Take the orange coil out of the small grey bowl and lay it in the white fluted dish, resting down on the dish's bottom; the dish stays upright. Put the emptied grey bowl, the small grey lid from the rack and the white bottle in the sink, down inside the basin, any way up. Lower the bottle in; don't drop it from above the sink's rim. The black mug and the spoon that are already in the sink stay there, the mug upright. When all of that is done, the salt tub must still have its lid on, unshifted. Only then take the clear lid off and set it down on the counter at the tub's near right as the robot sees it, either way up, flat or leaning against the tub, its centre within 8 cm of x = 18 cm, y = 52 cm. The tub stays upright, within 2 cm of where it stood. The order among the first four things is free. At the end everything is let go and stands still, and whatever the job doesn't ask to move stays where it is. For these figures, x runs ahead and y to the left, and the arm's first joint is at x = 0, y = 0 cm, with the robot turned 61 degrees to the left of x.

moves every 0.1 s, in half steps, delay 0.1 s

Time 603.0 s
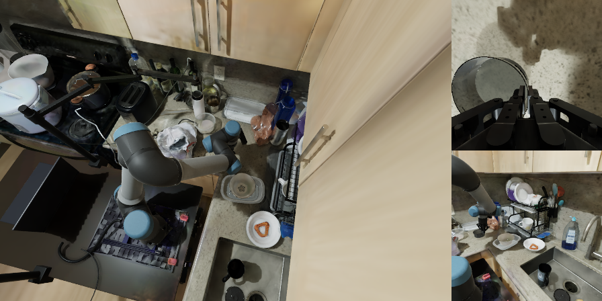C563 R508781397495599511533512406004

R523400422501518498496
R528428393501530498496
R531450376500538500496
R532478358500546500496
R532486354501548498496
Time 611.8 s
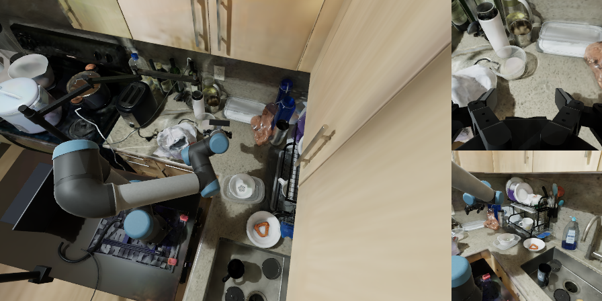C563 R490730401490574567599511502078

R444490643525448494500
R443500642521456496505
R440504640518462496500
R438516639512472497500
R436522637510478497500
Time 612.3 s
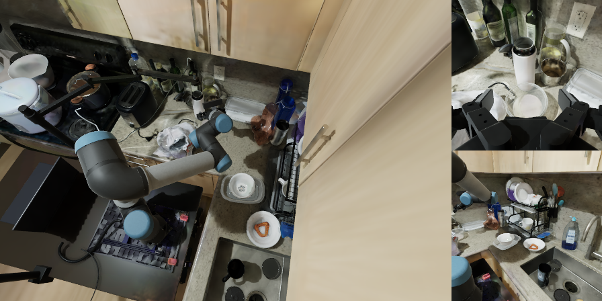C563 R477729432468563571592503539084

R437532630506488499500
R439536624503492500500
R450534600
R460530580
R479518542
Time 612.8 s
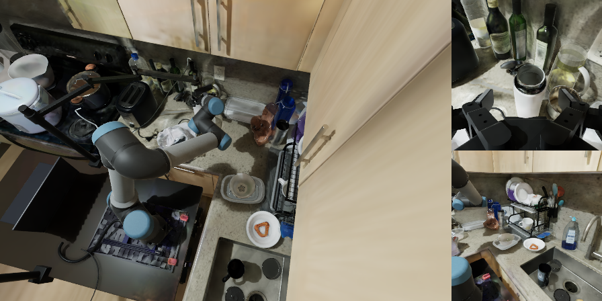C563 R464735459463560571589500546084

R490510520
R500504503
R502504501
R500504500
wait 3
R497514520
R497526540
R491534551
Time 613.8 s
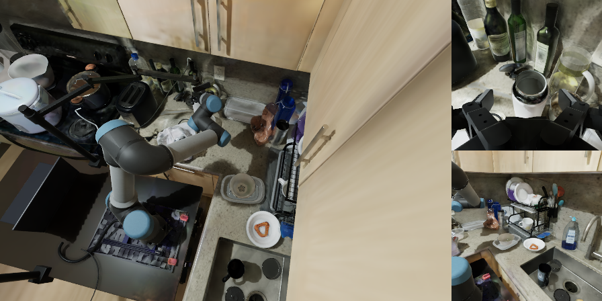C563 R462737464463560571589500546084

R488532546
R484530538
R483528535
R489518522
R494508511
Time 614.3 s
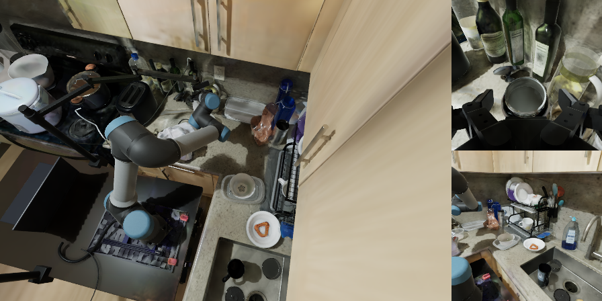C563 R460744473463560571589500546084

R499500502500500500460
R500498500500500500460
R500498500500500500460
R500498500500500500460
R500498500500500500460
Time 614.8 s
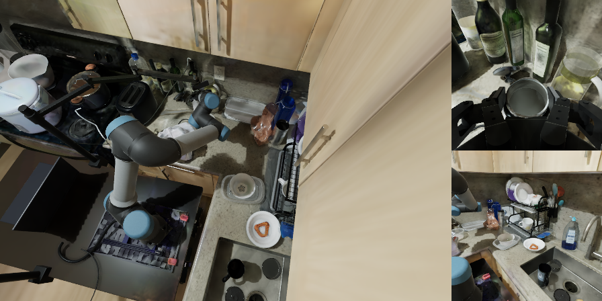C563 R459745474463560570589500546054

R500498500500500500460
R500498500500500500460
R500498500500500500460
R496472505
R494444511
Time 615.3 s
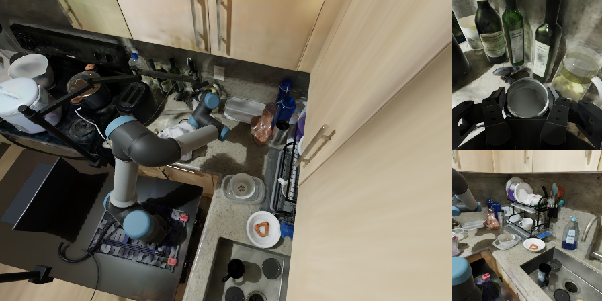C563 R459745474463561570589501546053

R494408511
R497390508
R504378491503502500490
R511378478
R539418432501512498490
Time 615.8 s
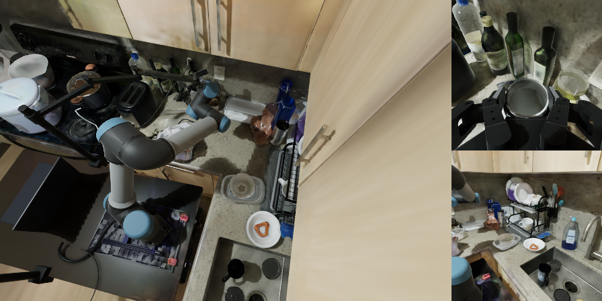C563 R459725475463560571589501546053

R563456397501518498490
R580488367501524498490
R582490369503522500490
R581494366500522500490
R581494366500520500490
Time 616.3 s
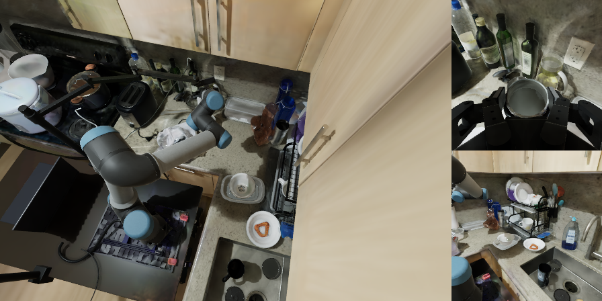C563 R473717451474560575595500533053

R580494365500522500490
R578496366501522498490
R575498364501524498490
R572498361501524498490
R566498359502528501490
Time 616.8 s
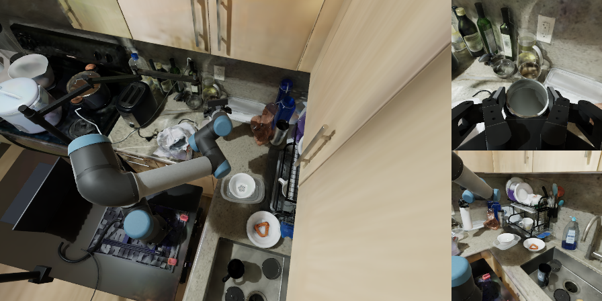C563 R491717421488561579599500516053

R563498357502530501490
R557498355500532500490
R552498354501534498490
R546500352501536498490
R545502351501538498490
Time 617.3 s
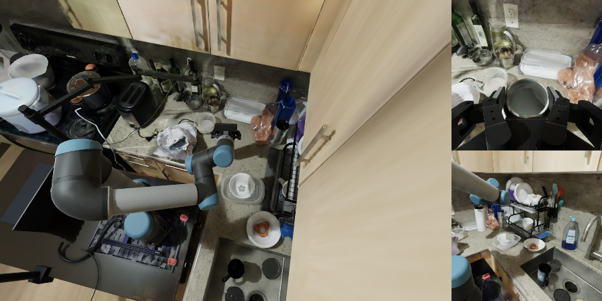C563 R505717389507560579600500491053

R539500349500540500490
R534500348500542500490
R530502347500544500490
R528502346500544500490
R528504346500546500490
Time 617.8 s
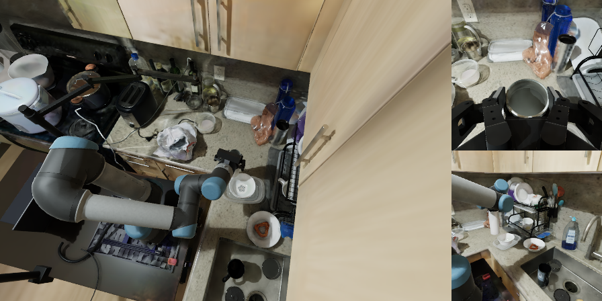C563 R514717355532560573592500460053

R528502346500546500490
R528506346500546500490
R530506344500546500490
R531508346500546500490
R533508347500548500490
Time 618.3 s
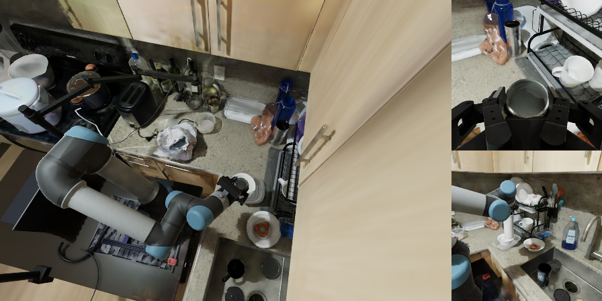C563 R521718320556560557572500430053

R533510347500548500490
R533514347500550500490
R534516345500550500490
R534516345502552501490
R536518347503552500490
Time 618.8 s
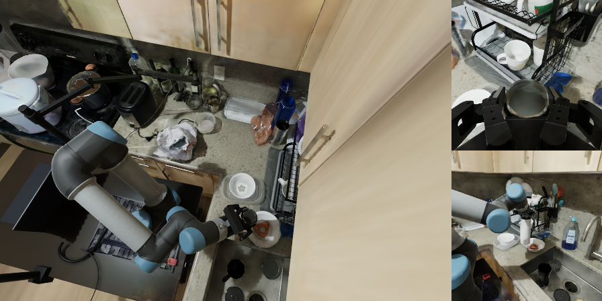C563 R528720286573560532541499409053

R534520348503552500490
R537522348500552500490
R536520347500554500490
R538520346500554500490
R536518347500554500490
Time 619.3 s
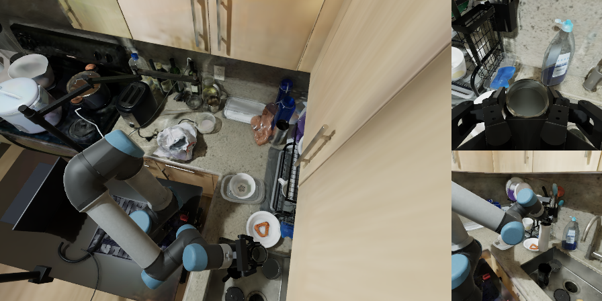C563 R537724251580560500501500400053

R535534354500550500490
R532548364500548500490
R523582407500532500490
R512604444500520500490
R503622482
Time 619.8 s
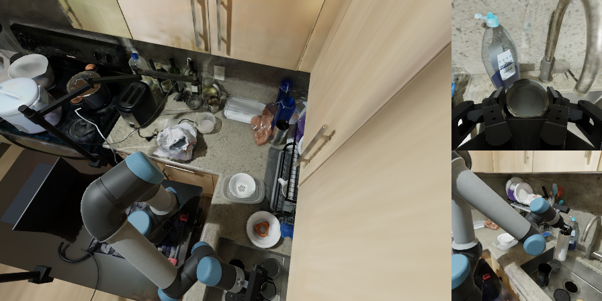C563 R544735223575560473467500406053

R500622493
R499622502
R499624502
R499622502
R499620502
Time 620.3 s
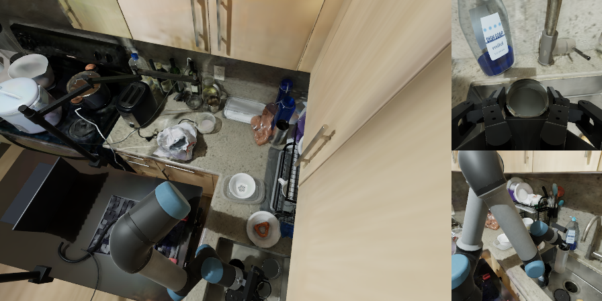C563 R544762221575560472465500406053

R499596502
R499574502
R499544502
R499534502
R499518502
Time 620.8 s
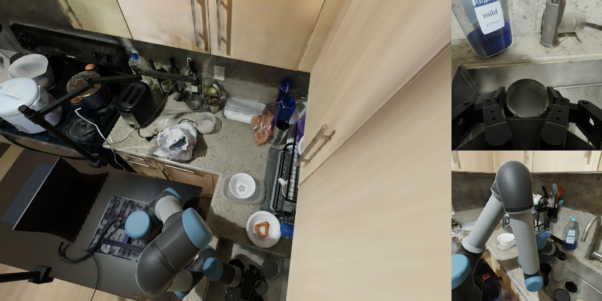C563 R544780222575561472465500406053

R500508500
hold
hold
R500498500500500500527
R500498500500500500527
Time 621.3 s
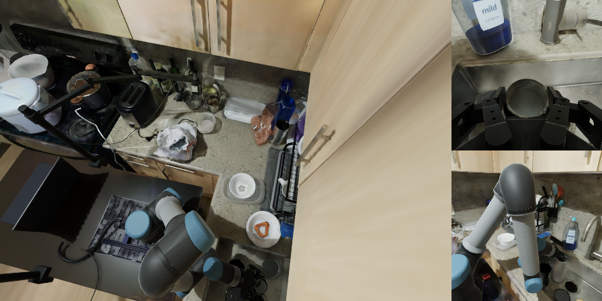C563 R544782222574561472465500406053

R500498500500500500527
R500498500498500499521
R500500500500500500510
hold
hold
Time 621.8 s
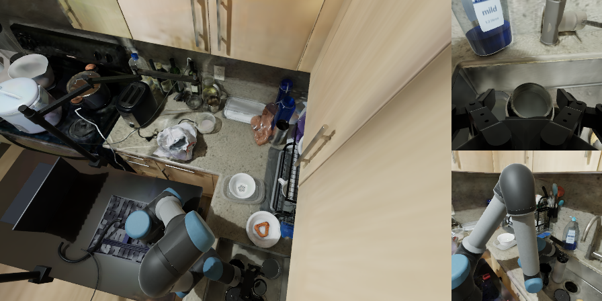C563 R544781221575560472465500406080

hold
hold
R486472505
R473444510
R454416531503492500500
R448412546504484501500
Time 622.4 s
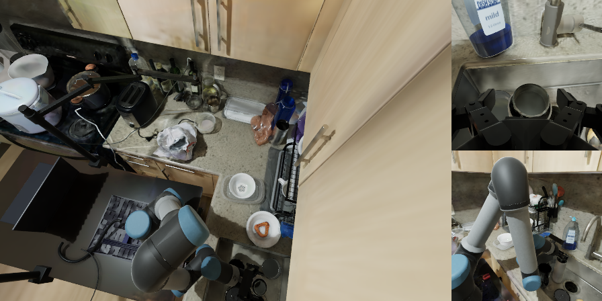C563 R541776223575561472465500406080

R438424586512462504500
R434440613518446509500
R429454637523434510500
R432454634521436508500
R455470586514458505500
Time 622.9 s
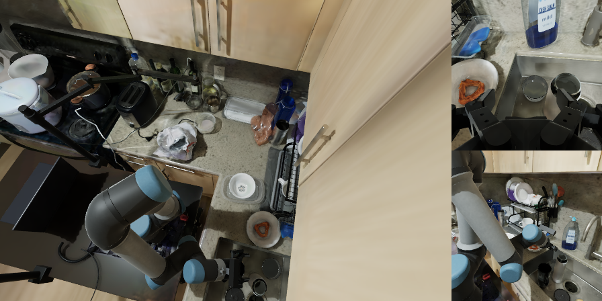C563 R527761245575566507499512401080

R458472589514458505500
R453472605516454509500
R443462645520442513500
R452466647519446514500
R462474649517452518492
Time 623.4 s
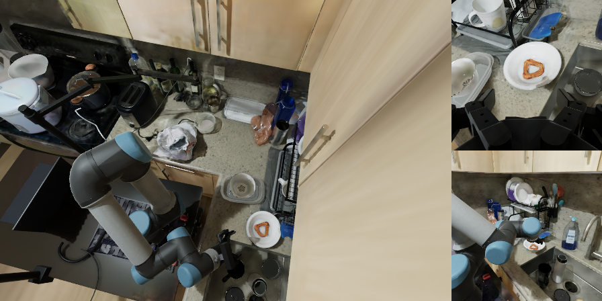C563 R515754271560568543534526410080

R467478650514454518492
R476486655512460521486
R483492655510466523493
R495498656508472526487
R499502654506474525493
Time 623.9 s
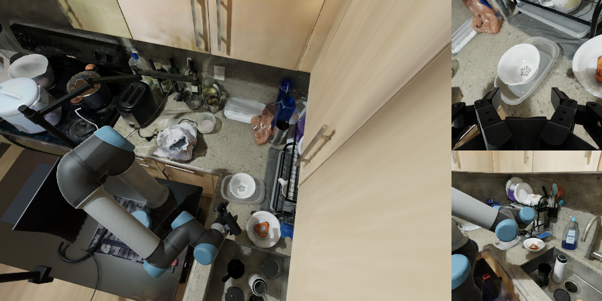C563 R509751305532569565555543428066

R502504654505476526486
R500504656505478526493
R502504657504478528486
R503504655505476526493
R502506654505476526486
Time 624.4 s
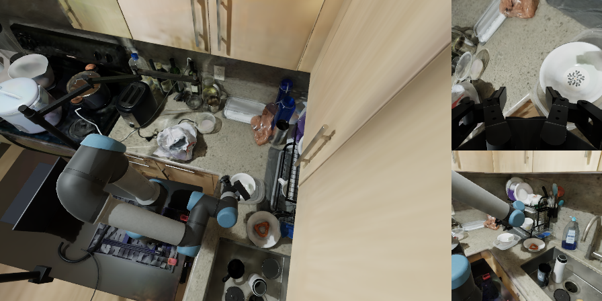C563 R509751340504570571557557441048

R502506654505476526493
R498512656506476529489
R496516655504474531495
R489524654505472534493
R486530652505472534500
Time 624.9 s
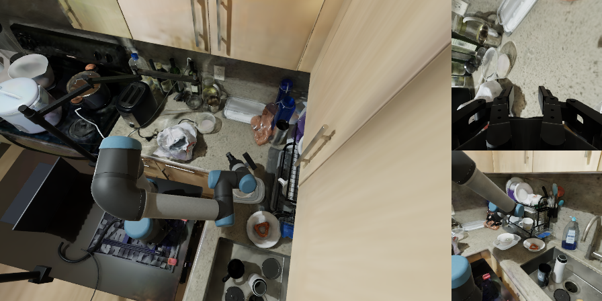C563 R509754375475565572553571454033

R480538650506470535500
R479542647507468538500
R475546646507468538500
R474550644507468538500
R460558633504474531500
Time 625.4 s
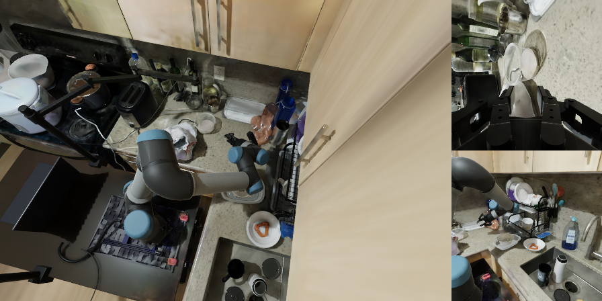C563 R505762408442550565540586469031

R450564623504476525500
R445560589502488514500
R452552564502494507500
R470530527
R486516512
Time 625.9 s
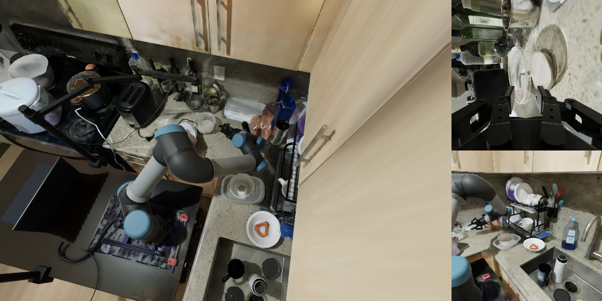C563 R495774430428539558531592476031

R497504500
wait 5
R481510508
R462518517
R455522523
R460516523
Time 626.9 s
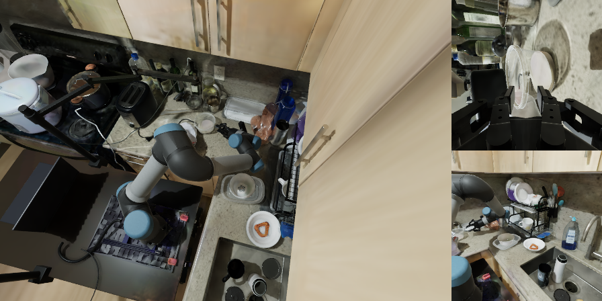C563 R490777433428539558530592476031

R469510522
R473512520
R485506514
R494502505
hold
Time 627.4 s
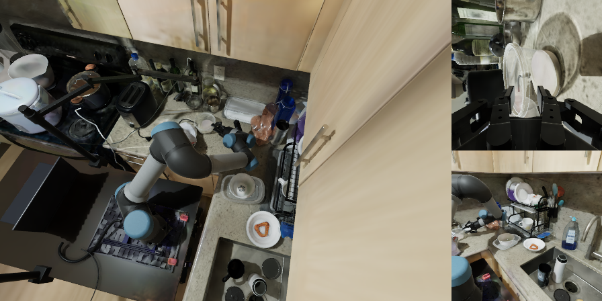C563 R484780437428539558531592476031

hold
R499500502500498500469
R499500502500500500469
R499500502500500500470
R500498500500500500485
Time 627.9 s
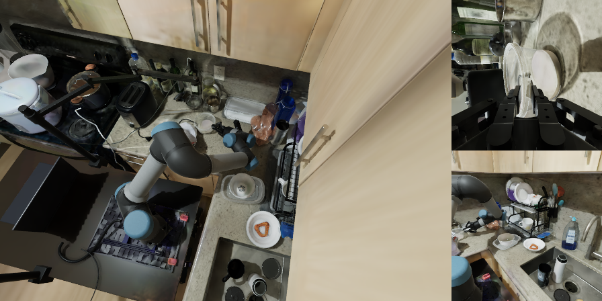C563 R484780437428539557530592476014

R500498500500498500488
R500498500500500500488
R500500500500500500488
hold
hold
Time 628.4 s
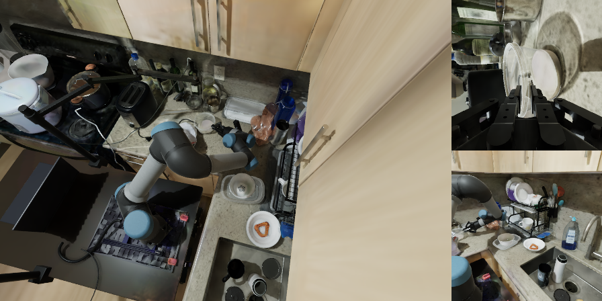C563 R483779437428539557530592476012

hold
hold
R500482500
R500464500
R500448500
R502448501
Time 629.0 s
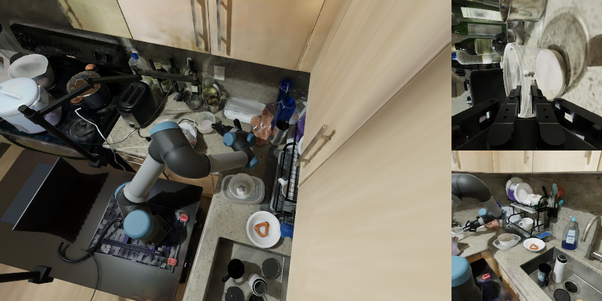C563 R483776437428539557530592476012

R502464501
R502482501
R502494501
R502494501
R500496500
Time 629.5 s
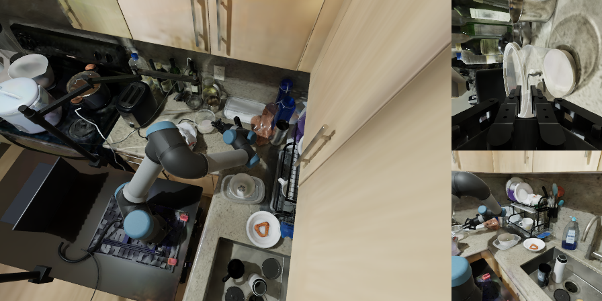C563 R484771437428539557530592476012

hold
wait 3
R516498475
R533498450
R557496415
R566496402
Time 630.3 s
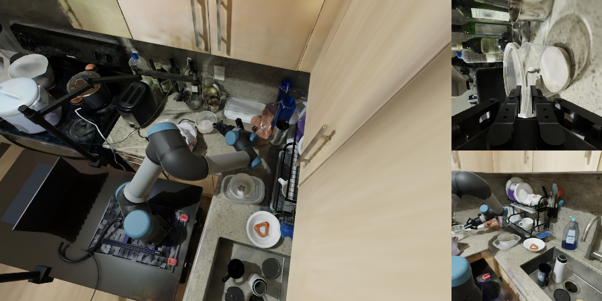C563 R487770431428539557530592476012

R562502389498500496490
R550508387495500494490
R520522390491500488490
R501530396489500484490
R485548416488500483490
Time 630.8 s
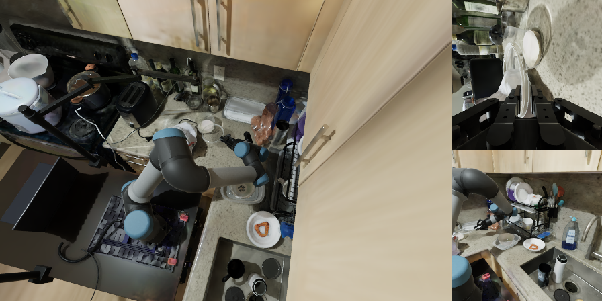C563 R497772407430544556534590472012

R489558434486500482490
R493566467488500486490
R498564483491500488490
R500550497495500494490
R498542499
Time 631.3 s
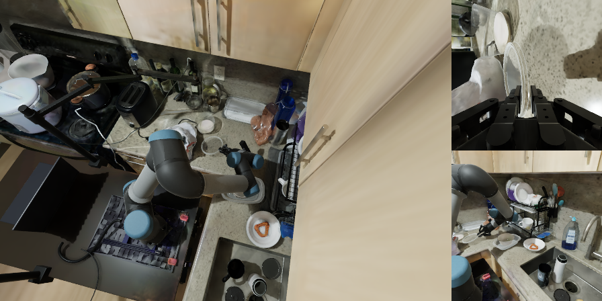C563 R495784397436557551545582465012

R497524500
R497514500
R497506498
R497506498
R498506499
R498504499
hold
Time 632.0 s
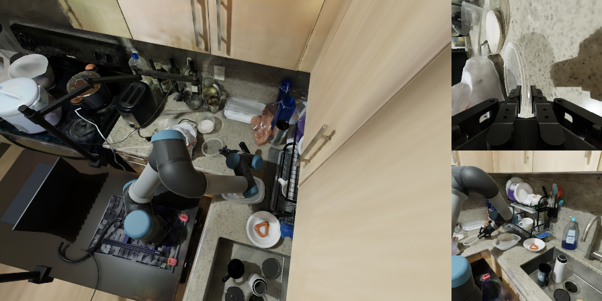C563 R495788397436558551545582464012

hold
R500500500500500500514
R500500500500500500513
R500500500500500500513
R500500500500500500506
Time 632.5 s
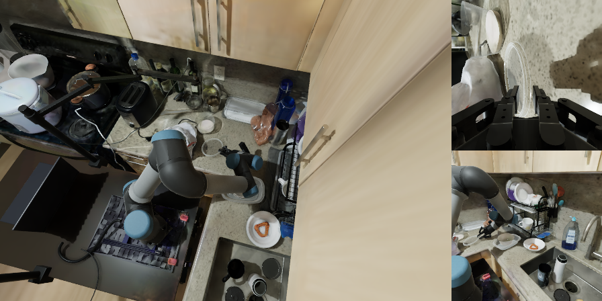C563 R495788397436558551545582464022

R512488491
R524476481
R531444476500500500522
R528420479500500500522
R525398484501500498540
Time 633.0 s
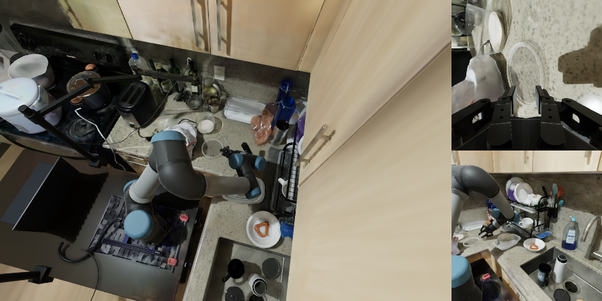C563 R499783394435557550545582464032

R522398487501500498534
R517412490501500498537
R513430492501502498525
R508460496501502498513
R504480498
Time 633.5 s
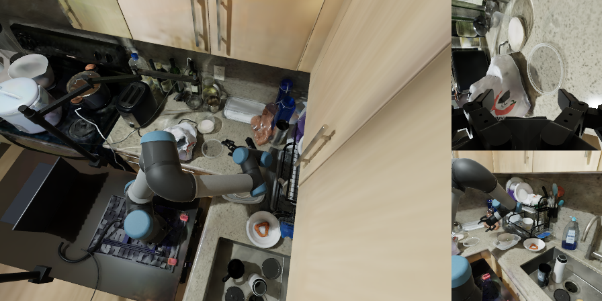C563 R502765391435557551544582464084

R504494501
R504494501
R503494500
R503496500
hold
hold
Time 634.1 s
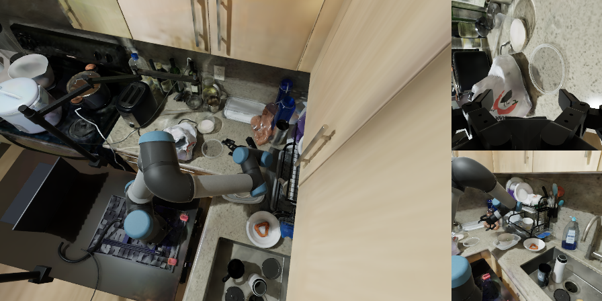C563 R502763391436557551545582464085

hold
hold
hold
hold
hold
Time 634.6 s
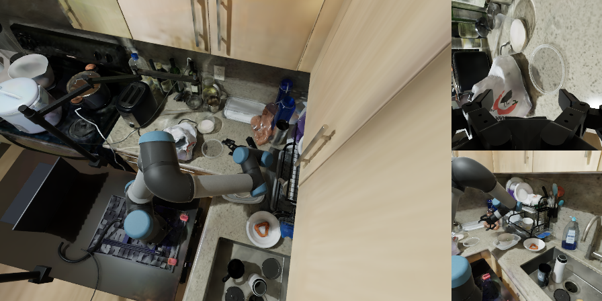C563 R503763391436557551545582464085

hold
hold
hold
hold
hold
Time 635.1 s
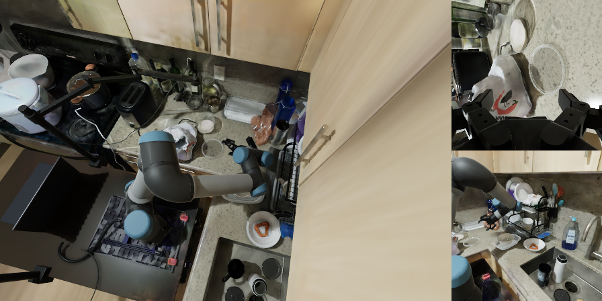C563 R503763391436557551545582464085

hold
hold
hold
hold
hold
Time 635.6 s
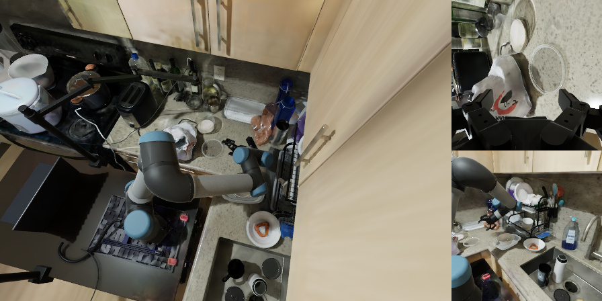C563 R503763391436557551545582464085

done
